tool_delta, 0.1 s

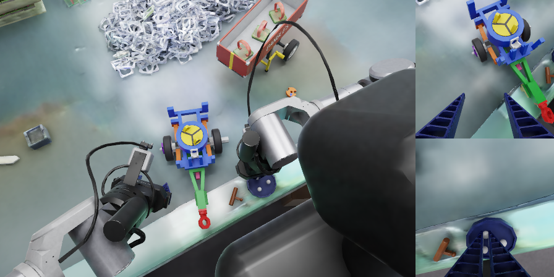R 143 901 223, 0 100 0, 97 0 23, 11. L -135 765 177, 16 82 55, 96 0 -28, 65. Camera 918, 0 94 35, 100 0 0

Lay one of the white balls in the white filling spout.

R499501486500500500489 L500500500500500500501
